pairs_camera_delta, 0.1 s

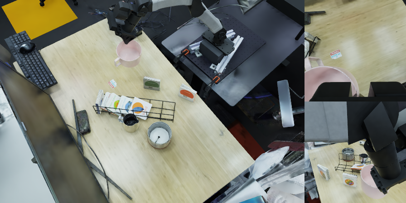R -128 -299 1312, -51 48 72, -23 -87 43, 3. Camera 1245, 0 -45 -89

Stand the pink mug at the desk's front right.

position x=-29 y=-12 z=+29 rotation rx=-0.7 ry=-0.3 rz=+3.0 grip=-3
